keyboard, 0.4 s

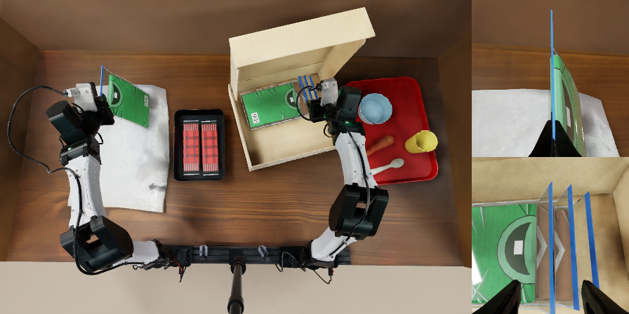R 273 935 371, -23 73 64, 97 10 23, 43. L -409 827 338, 2 53 85, 100 -7 2, 1. Camera 1056, 0 98 18, 100 0 0

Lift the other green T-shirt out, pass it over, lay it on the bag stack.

R> a1 f17 w9 L> a38 f38 w1 l4 x1
